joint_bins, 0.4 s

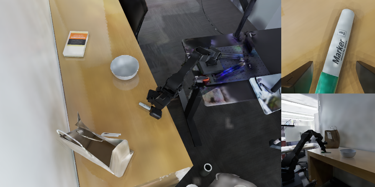R joints 39 143 128 -58 24 61, 469 293 29, 47 -15 -87, -41 -91 -7, 47. Camera 635 843 1075, -10 -53 -84, -98 18 0

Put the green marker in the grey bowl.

127 131 128 131 128 127 143
